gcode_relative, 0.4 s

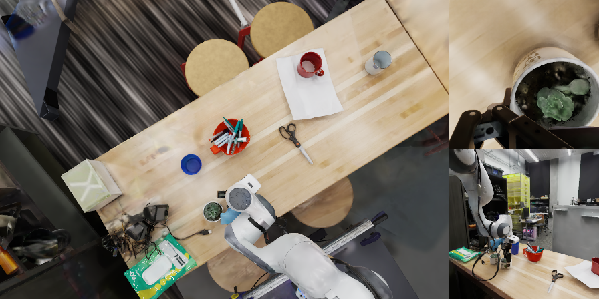R 471 73 27, -1 0 -100, 58 81 0, 88. Camera 544 82 1439, 7 -5 -100, -55 -83 0

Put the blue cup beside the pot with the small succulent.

G91 G1 X10.2 Y5.6 Z76.8 A-0.4 B-0.1 C0.7 S47.5
